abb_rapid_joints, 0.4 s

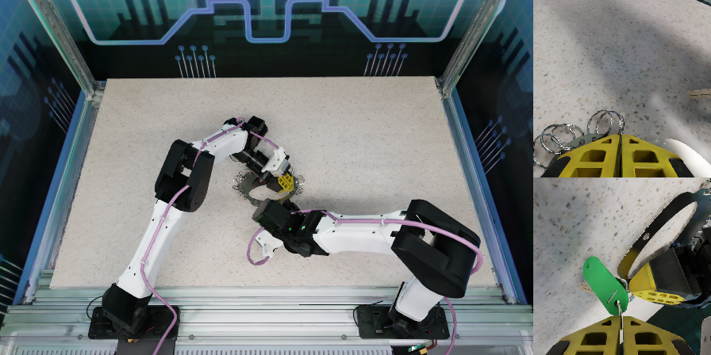R joints 60 94 47 -14 36 -81, 260 -53 66, 69 4 -72, 53 65 55, 3. L joints -28 155 122 -61 65 94, 354 -59 17, -47 -78 -43, -86 51 1, 3. Camera -159 -2 953, 50 1 -86, 0 -100 -1
T_ROB_R: MoveAbsJ [60.1,94.4,46.7,-13.8,36.1,-80.6], vmax, fine, tool0;
T_ROB_R: g_MoveTo 3.2;
T_ROB_L: MoveAbsJ [-28.5,154.8,122.0,-60.8,65.5,93.5], vmax, fine, tool0;
T_ROB_L: g_MoveTo 2.6;

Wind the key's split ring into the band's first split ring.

T_ROB_R: MoveAbsJ [55.7,100.6,44.9,-4.5,33.2,-85.8], vmax, fine, tool0;
T_ROB_R: g_MoveTo 0.0;
T_ROB_L: g_MoveTo 0.0;
